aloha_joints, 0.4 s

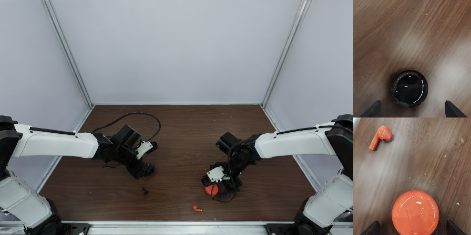R joints 43 92 45 -32 -25 -67, 161 -155 21, -15 43 -89, 92 38 3, 75. L joints -44 90 46 -18 8 6, 236 138 42, 24 -42 -87, -80 -59 7, 74. Camera -173 -3 655, 77 1 -64, 0 -100 -1
[-0.774, 1.572, 0.803, -0.315, 0.135, 0.113, 0.78, 0.752, 1.597, 0.778, -0.551, -0.442, -1.176, 0.80]

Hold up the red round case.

[-0.764, 1.535, 0.838, -0.382, 0.146, 0.127, 0.78, 0.785, 1.695, 0.858, -0.578, -0.465, -1.205, 0.80]
